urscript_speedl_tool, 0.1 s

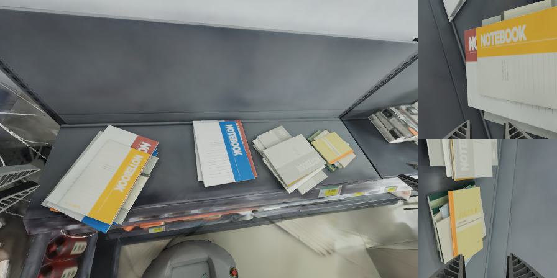R 627 367 168, -32 50 81, -19 -87 46, 39. L -295 337 97, 25 65 72, -25 76 -61, 29. Base. Camera 531, 11 84 53, 99 -13 0

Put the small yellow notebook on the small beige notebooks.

halt
